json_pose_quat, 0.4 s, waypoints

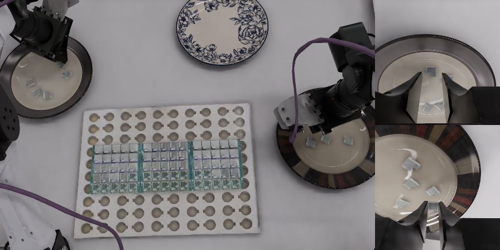R 327 -211 59, 2 25 -97, 91 40 13, 16. L 485 390 46, 33 -19 -93, -45 -89 2, 28. Camera -2 5 854, 36 9 -93, 4 -100 -8
{"right": {"position": [0.327, -0.211, 0.059], "rotation": [0.058, -0.538, -0.834, -0.112], "gripper": 0.016}, "left": {"position": [0.485, 0.390, 0.046], "rotation": [0.054, 0.955, -0.224, 0.186], "gripper": 0.028}}

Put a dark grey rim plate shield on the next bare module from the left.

{"right": {"position": [0.274, -0.106, 0.076], "rotation": [0.084, -0.762, -0.633, -0.107], "gripper": 0.011}, "left": {"position": [0.485, 0.389, 0.046], "rotation": [0.052, 0.955, -0.224, 0.186], "gripper": 0.030}}
